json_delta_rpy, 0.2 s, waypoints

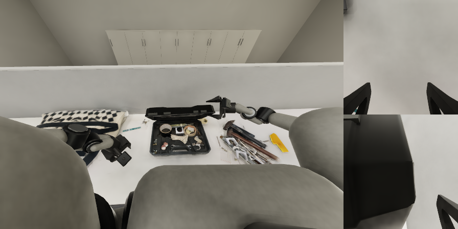R 486 -154 235, 34 89 -31, 80 -9 60, 77. L 284 307 110, 11 -13 -99, -75 64 -16, 60. Base. Camera 66 61 607, 71 -1 -71, -1 -100 0

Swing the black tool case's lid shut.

{"right": {"position": {"x": -28.9, "y": -1.8, "z": -15.0}, "rotation": {"roll": -4.3, "pitch": -5.6, "yaw": 2.5}}, "base": {"forward": -0.2, "left": 0.0, "turn_left": 0.0}}
